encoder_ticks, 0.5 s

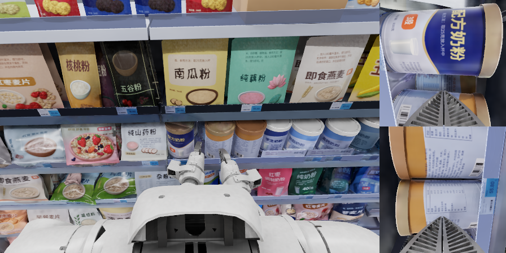R joints -103 -13 -18 -130 89 15 -15, 522 -122 113, 98 12 -17, -17 -2 -99, 0. L joints 69 19 58 -114 -91 -50 22, 566 -31 114, 97 -17 -17, 16 -3 99, 0. Camera -104 2 795, 76 1 -65, -1 -100 -2
874,1903,1840,564,3059,2218,1875,0,2837,2262,2707,753,1011,1482,2296,0

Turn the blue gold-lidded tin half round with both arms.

898,1923,1789,586,3021,2214,1867,0,2907,2336,2706,663,1029,1461,2289,0
